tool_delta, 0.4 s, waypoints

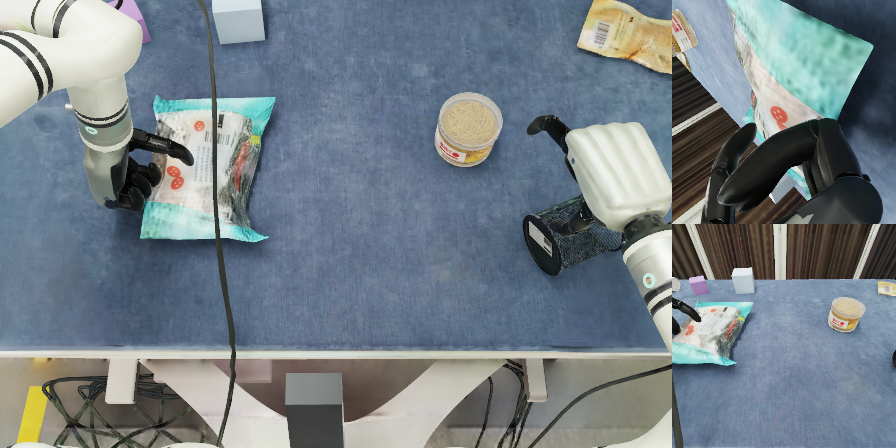R 231 667 344, -58 79 21, -26 -42 87, 96, tips -35 74 132, -45 158 134, -44 80 83, -55 83 62, -71 78 51. L -207 799 428, 66 57 48, -67 75 3, 49, tips 26 90 119, 50 130 139, 49 78 90, 57 81 65, 73 78 54. Camera 850, 0 92 40, 100 0 0

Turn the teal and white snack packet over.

L496481498512499493479t498504495i500493499
